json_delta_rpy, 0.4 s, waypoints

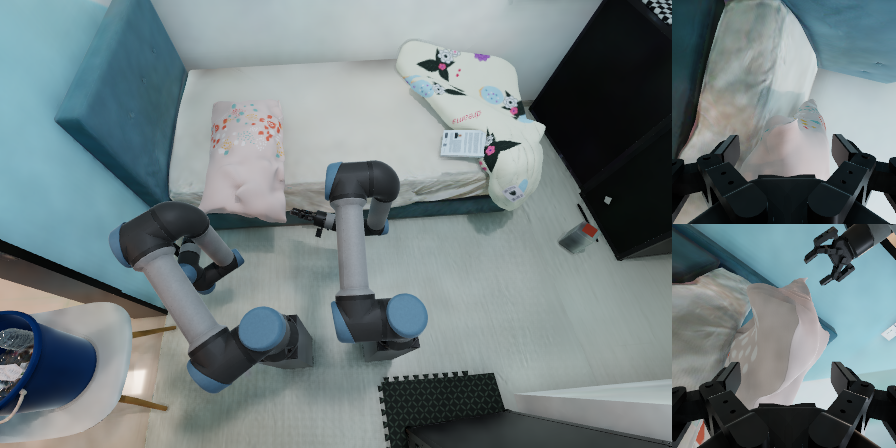R 566 156 11, 29 94 19, -59 2 81, 84. L 517 557 78, 96 7 -26, 23 28 93, 85. Camera -149 -3 1231, 46 -3 -89, -8 -100 -1

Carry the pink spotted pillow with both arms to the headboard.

{"right": {"position": {"x": 25.2, "y": 62.7, "z": 14.3}, "rotation": {"roll": 0.1, "pitch": 0.0, "yaw": 0.0}, "grip": 0.97}, "left": {"position": {"x": 66.6, "y": 2.0, "z": -17.4}, "rotation": {"roll": -0.1, "pitch": 0.1, "yaw": -0.1}}}
